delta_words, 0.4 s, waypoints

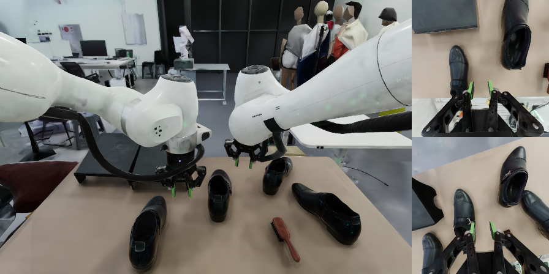R 128 436 656, 2 97 25, 97 4 -24, 37. L -74 449 525, -3 100 9, 100 3 1, 37. Camera 591, 0 45 89, 100 1 0

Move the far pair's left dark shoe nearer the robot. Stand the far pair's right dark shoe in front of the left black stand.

R right 155 down 11 away 51 tipnear 2 cw 18 tipright 7 close 1 L right 79 down 13 away 90 tipnear 5 cw 1 tipleft 5 close 1
